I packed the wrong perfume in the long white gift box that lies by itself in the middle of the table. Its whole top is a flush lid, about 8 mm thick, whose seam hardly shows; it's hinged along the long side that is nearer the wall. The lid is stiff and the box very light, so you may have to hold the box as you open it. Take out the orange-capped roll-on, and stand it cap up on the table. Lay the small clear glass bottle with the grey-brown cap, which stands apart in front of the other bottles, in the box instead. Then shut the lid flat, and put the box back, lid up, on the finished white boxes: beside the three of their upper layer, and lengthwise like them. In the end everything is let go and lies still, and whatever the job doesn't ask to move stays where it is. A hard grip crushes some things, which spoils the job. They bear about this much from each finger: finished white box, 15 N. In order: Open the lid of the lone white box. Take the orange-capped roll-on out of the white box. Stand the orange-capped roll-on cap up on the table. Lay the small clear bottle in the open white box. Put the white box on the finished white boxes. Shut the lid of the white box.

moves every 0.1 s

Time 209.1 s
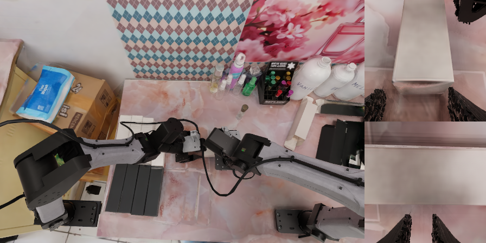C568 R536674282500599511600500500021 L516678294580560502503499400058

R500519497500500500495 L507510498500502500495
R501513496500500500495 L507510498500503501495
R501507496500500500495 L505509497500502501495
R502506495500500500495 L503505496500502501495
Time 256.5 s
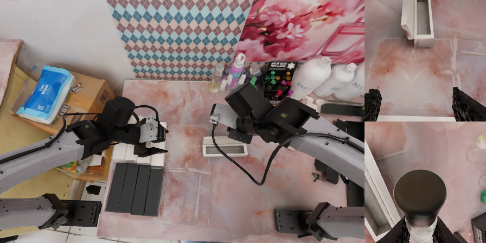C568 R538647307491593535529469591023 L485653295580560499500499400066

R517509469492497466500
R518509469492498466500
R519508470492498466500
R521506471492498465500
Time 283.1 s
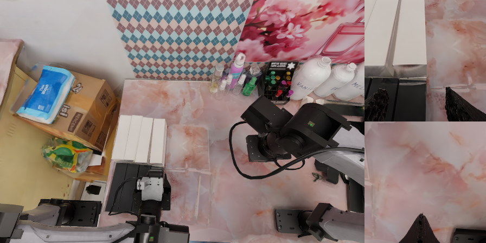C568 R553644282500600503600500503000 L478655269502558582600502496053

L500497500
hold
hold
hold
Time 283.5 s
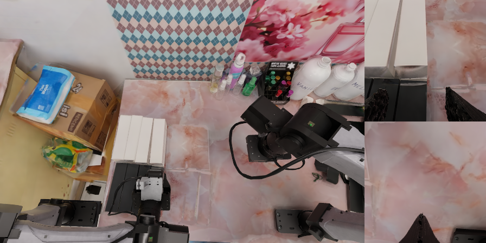C568 R553644282500600503600500503000 L477655269502558582600502496053

hold
hold
hold
hold
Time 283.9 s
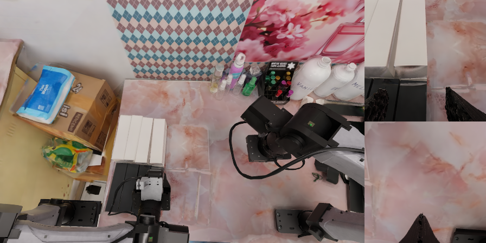C568 R553644282500600503600500503000 L477655269502558582600502496053

hold
hold
hold
hold
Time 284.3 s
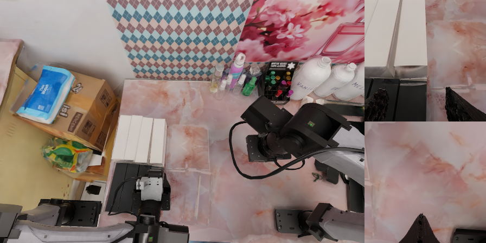C568 R553644282500600503600500503000 L477655269502558582600502496053

hold
hold
hold
hold
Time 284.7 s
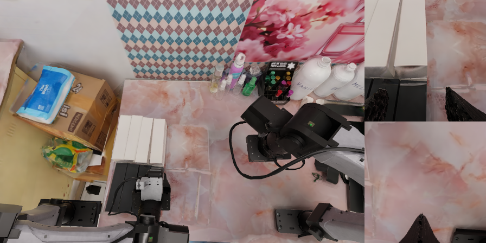C568 R553644282500600503600500503000 L477655269502558582600502496053

done
